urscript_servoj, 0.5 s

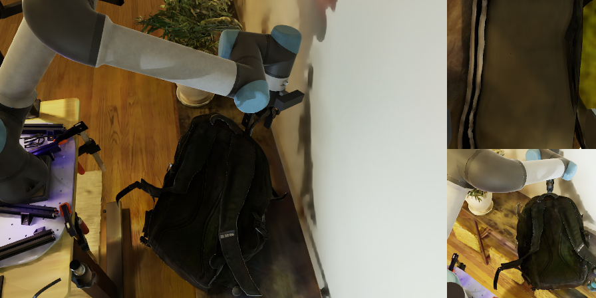R joints -187 -48 73 -104 -103 55, 691 -3 544, -23 -21 -95, -83 -47 30, 80. Camera 469 -583 1333, 11 56 -82, 98 -20 0
servoj([-3.2569, -0.8389, 1.2813, -1.8072, -1.8062, 0.9529])
rq_move(15)

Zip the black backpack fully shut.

servoj([-3.2472, -0.8703, 1.3542, -1.9105, -1.8046, 0.7830])
rq_move(14)
